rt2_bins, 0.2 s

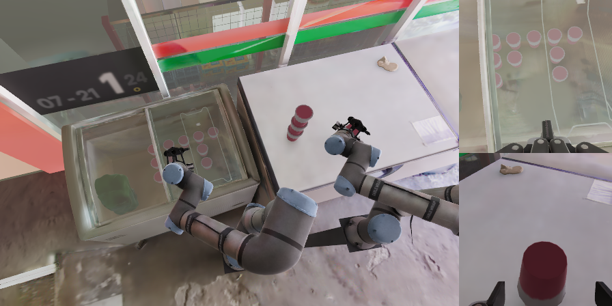R 456 -314 782, 42 -66 -62, -84 -54 1, 87. L 420 520 713, 40 2 -92, 8 -100 1, 0. Camera 3 350 1839, 38 -6 -92, -15 -99 0

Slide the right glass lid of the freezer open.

0 128 128 128 128 128 128 0 136 152 88 128 132 133 255
